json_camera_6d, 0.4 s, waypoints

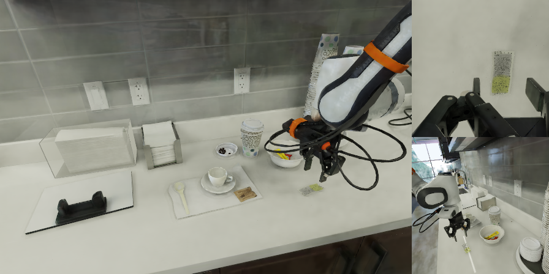R 335 111 690, 5 87 48, -38 -43 82, 59. Camera 527, -5 -88 -48
{"arm": {"position": [0.335, 0.111, 0.690], "rotation": [-0.925, 0.221, -0.310, -0.378, -0.432, 0.819], "gripper": 0.059}}

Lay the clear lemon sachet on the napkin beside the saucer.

{"arm": {"position": [0.335, 0.159, 0.730], "rotation": [-0.936, 0.207, -0.285, -0.349, -0.427, 0.834], "gripper": 0.058}}
